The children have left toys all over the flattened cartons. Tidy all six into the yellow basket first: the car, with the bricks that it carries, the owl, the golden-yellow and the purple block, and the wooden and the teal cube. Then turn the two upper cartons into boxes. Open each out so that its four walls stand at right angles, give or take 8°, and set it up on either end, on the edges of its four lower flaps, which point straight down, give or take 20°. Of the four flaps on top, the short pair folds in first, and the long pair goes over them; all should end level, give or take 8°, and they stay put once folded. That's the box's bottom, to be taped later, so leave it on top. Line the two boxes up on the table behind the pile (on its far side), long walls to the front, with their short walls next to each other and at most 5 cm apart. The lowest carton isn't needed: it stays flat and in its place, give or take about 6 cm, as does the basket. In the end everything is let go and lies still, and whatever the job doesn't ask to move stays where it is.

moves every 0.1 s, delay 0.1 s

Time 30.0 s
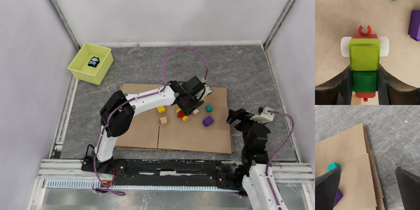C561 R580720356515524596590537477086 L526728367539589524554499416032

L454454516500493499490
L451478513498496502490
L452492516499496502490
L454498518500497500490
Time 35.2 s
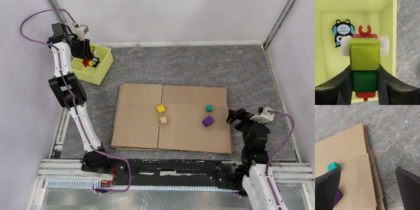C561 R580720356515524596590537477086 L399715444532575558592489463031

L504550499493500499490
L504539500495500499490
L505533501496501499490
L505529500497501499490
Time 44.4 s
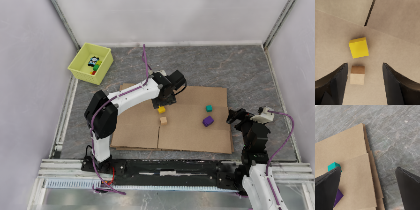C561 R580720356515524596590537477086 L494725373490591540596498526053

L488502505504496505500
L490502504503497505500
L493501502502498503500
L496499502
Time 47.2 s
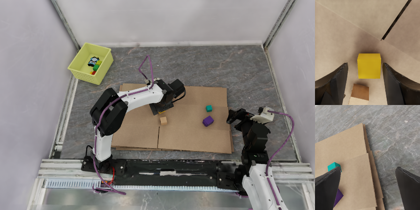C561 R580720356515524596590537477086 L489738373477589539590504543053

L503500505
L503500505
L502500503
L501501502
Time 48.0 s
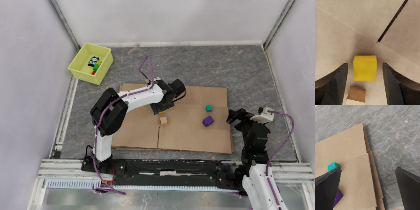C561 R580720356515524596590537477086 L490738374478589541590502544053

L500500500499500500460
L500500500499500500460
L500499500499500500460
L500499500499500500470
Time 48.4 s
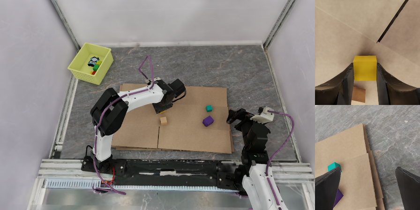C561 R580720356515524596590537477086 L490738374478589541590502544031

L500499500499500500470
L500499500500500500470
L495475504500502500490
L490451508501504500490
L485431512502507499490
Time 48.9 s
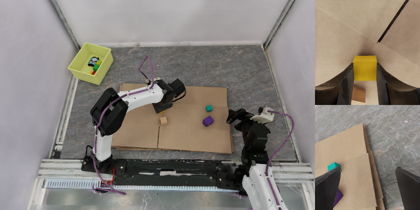C561 R580720356515524596590537477086 L490738374478589541590502544031

L483417513504510496490
L476428516505513495490
L471445519505515495490
L473466518504515496490
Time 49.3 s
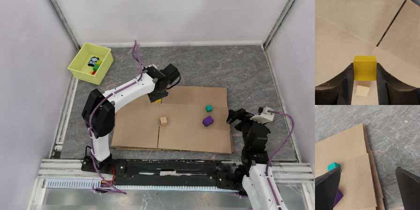C561 R580720356515524596590537477086 L486721380481588544591500541031

L474480520504516497490
L476488522505517497490
L476489526507517496490
L485486523508514495490
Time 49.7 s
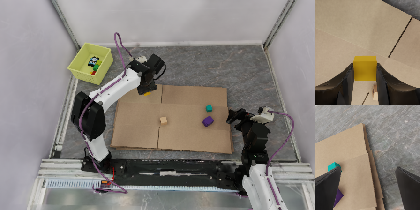C561 R580720356515524596590537477086 L474715387485587546595499532031

L486484525509515495490
L486483527510516495490
L480484531511517495490
L484484525510514495490
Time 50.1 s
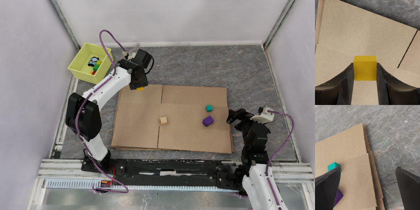C561 R580720356515524596590537477086 L466715394490586550597498524031

L486485527510515495490
L488488528510516495490
L483491532510517495490
L486492528509514496490
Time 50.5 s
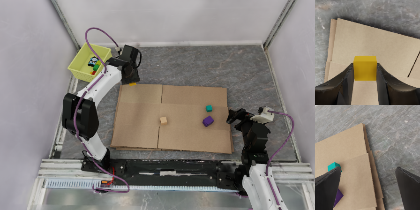C561 R580720356515524596590537477086 L455715403496584553599495515031

L488488530510515496490
L490485533511516496490
L486483538512517496490
L488481536513514496490
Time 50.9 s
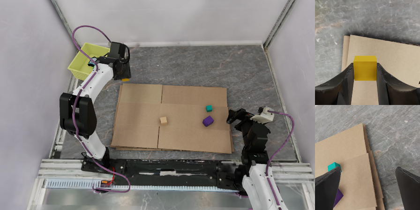C561 R580720356515524596590537477086 L447715409501583556599494508031

L488477539514515496490
L488474541515516496490
L483474546516517496490
L485477540515515496490
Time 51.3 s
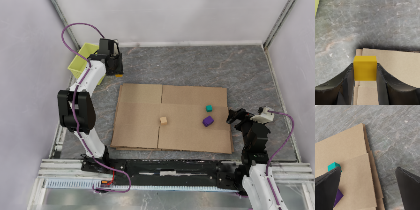C561 R580720356515524596590537477086 L438715417506581559600492500031

L485478538514516497490
L486477539515517497490
L483475544516518497490
L487477537515516497490
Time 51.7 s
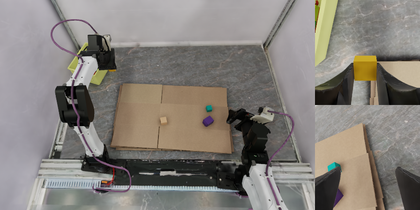C561 R580720356515524596590537477086 L431715424512578561599490494031

L485479535513516497490
L484480534512518497490
L481480536512518497490
L477482534511518497490
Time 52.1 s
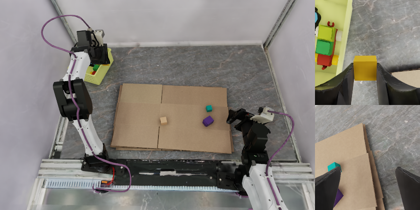C561 R580720356515524596590537477086 L420714435519574565598489484031

L478484531510518497490
L480482532511519496490
L491482524510517497490
L493488523509517496490
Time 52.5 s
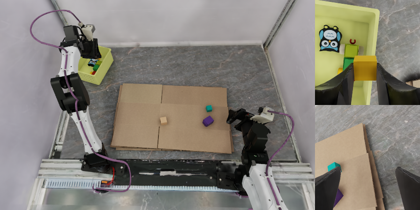C561 R580720356515524596590537477086 L408714445526570567596489475031

L493494524508517496490
L492495528509517496490
L502508525507515497490
L516517519505513497490
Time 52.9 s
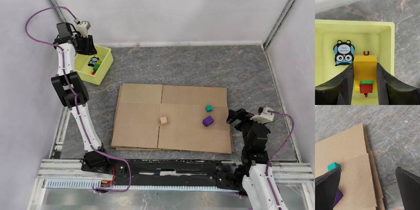C561 R580720356515524596590537477086 L402716454533567567593489466031

L526514517505512497490
L528515515504510497490
L524515515504507497490
L522514514504505497490
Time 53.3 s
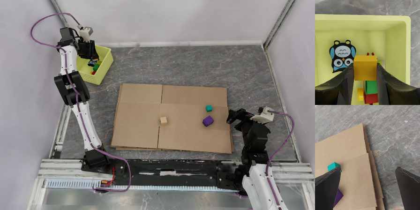C561 R580720356515524596590537477086 L402728455536570562592485463031

L519514513503503498490
L515509511503503498490
L514513508502503497490
L514517507500503497490
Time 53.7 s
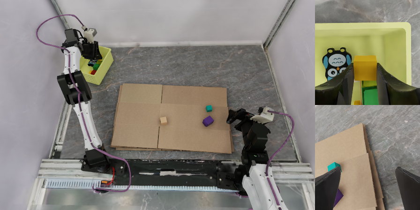C561 R580720356515524596590537477086 L405732457537569562591485462031

L515517507500503497490
L515518505500503498490
L514517504500503498490
L514506506502503498490
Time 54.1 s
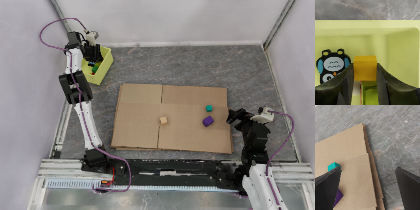C561 R580720356515524596590537477086 L406738457537571559591483463031

L514501509504503498490
L515502509503503498490
L514502509504504498490
L514500508503504498490
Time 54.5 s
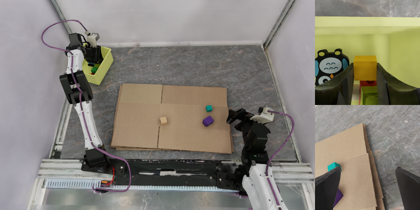C561 R580720356515524596590537477086 L406741457537572559591483463031

L513499507503504498490
L512498506503503498490
L512497505503503498490
L512497505503503498490
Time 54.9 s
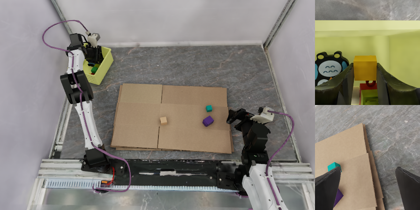C561 R580720356515524596590537477086 L407741458537571559591483463031

L512497505503503498490
L512497505503503498490
L509497504503503498490
L507497503502502498490
L504498502
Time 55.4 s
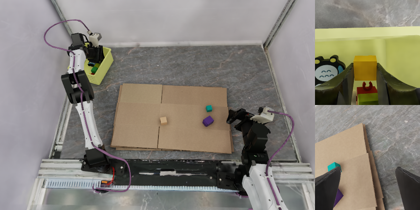C561 R580720356515524596590537477086 L409741459539571559591483461031

L501498501
L500498501
hold
L499498500
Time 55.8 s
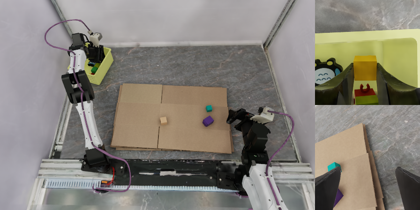C561 R580720356515524596590537477086 L410741459540570559590482460031

L498498500
L498498500
L498498500
L498498500
L498498500
L498498500
L498498500
L498498500
L499498500
L499498500
L499498500
L499498500501500500514
L499498500501500500513
L499498500501500500513
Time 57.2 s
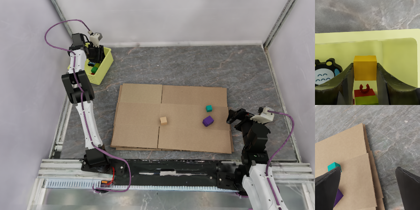C561 R580720356515524596590537477086 L410741459541570559590482460031

hold
hold
L500498500
L500496500
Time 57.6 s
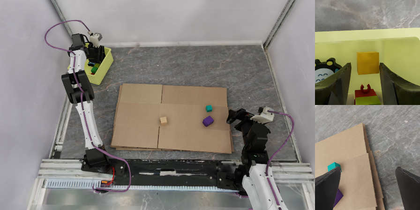C561 R580720356515524596590537477086 L410742459540570559590482460043

L496473493502501500500
L492452485503501499500
L490428485508502500500
L489407490512503502500
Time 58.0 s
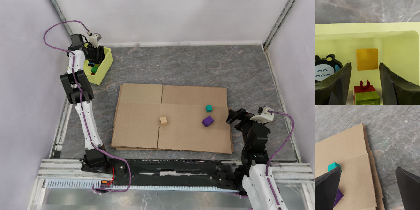C561 R580720356515524596590537477086 L409739457541569559590480461043

L495424495511503503500
L506439490507504503500
L515454482503504502500
L528466476501505503500
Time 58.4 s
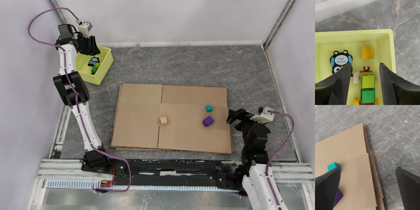C561 R580720356515524596590537477086 L405718457540563567590486459043

L539471474501506505500
L547475477503506507500
L549481481504506508500
L545489481502504507500
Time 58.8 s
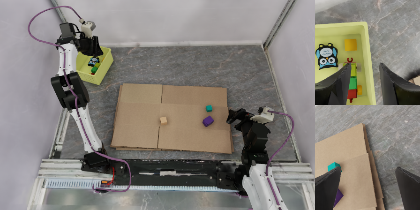C561 R580720356515524596590537477086 L415711447543564564588486455043

L538494480501502506500
L524495486501499505500
L523496485501499505500
L528495485501500506500
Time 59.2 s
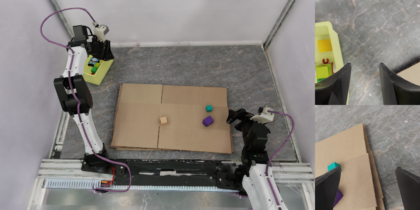C561 R580720356515524596590537477086 L427710440545566561586488450043

L535496480500501506500
L528494485501501505500
L530494484501501505500
L530496483501501505500
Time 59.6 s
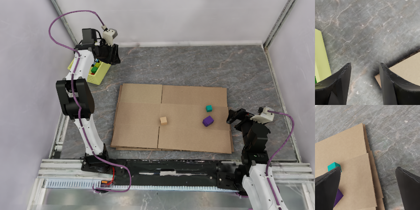C561 R580720356515524596590537477086 L438711433545568558584490447043

L531499478500500506500
L525497484500500505500
L527496484501501505505
L529497483501501505505
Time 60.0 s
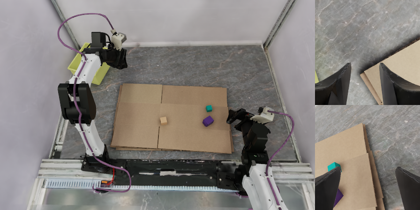C561 R580720356515524596590537477086 L446711426545570555583491445043

L531501477499501506500
L525499483500500505500
L527498483500500505500
L527500481500500505500
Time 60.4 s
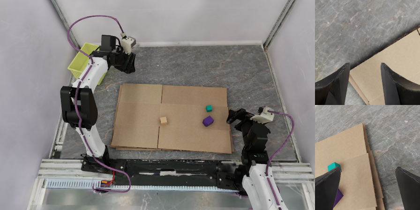C561 R580720356515524596590537477086 L457712419546572552580493440047

L530502477499500506500
L524500482499500506500
L526500481499500506500
L525502478497500506500
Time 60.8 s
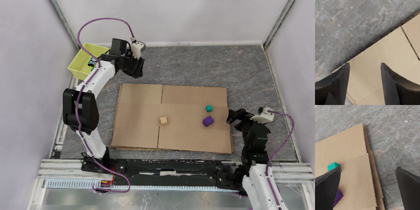C561 R580720356515524596590537477086 L467712412546574549578494437047

L526505472496499507500
L521505474496499507500
L523504473496500507500
L525503475497500507500
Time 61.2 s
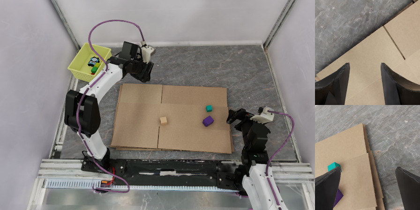C561 R580720356515524596590537477086 L477713406545576546575495434047

L528502474497500507500
L521501480498499506500
L523502480498499506500
L525503481498499506500
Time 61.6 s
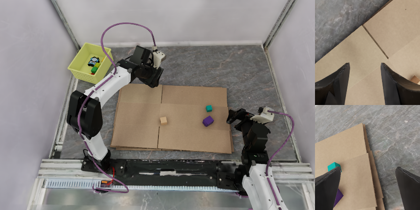C561 R580720356515524596590537477086 L486714398545579542573495431047

L529505480498499507500
L524505485498499507500
L528504484498500507505
L529505485498500507505
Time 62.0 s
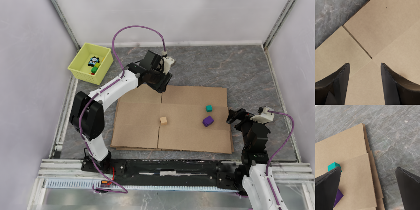C561 R580720356515524596590537477086 L495714391545581539570496429048

L532506482498500508500
L525507486498499507500
L527507483498500507500
L527506483498499508500
